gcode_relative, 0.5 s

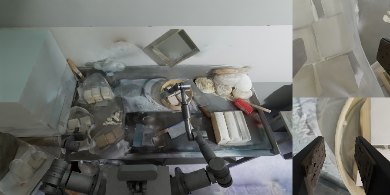R 698 -224 133, 33 18 -93, 47 -88 0, 31. L 365 454 148, 54 2 -84, 2 -100 -1, 78. Camera -99 -24 1400, 52 -2 -85, -2 -100 1

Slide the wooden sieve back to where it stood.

T1 G91 G1 X2.1 Y-0.1 Z-20.2 A0.0 B0.0 C0.0 S30.5
